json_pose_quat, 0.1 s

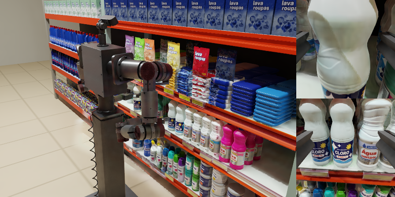R 248 -232 191, 99 8 -14, 8 -100 -1, 76. L 407 328 170, 95 31 -9, 31 -95 0, 80. Camera -766 -1443 892, 55 76 -34, 81 -59 0
{"right": {"position": [0.248, -0.232, 0.191], "rotation": [0.030, -0.756, -0.027, -0.654], "gripper": 0.076}, "left": {"position": [0.407, 0.328, 0.170], "rotation": [0.103, -0.728, -0.116, -0.667], "gripper": 0.080}}

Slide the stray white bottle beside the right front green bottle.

{"right": {"position": [0.247, -0.234, 0.189], "rotation": [0.031, -0.755, -0.027, -0.654], "gripper": 0.077}, "left": {"position": [0.409, 0.329, 0.170], "rotation": [0.104, -0.728, -0.116, -0.668], "gripper": 0.082}}
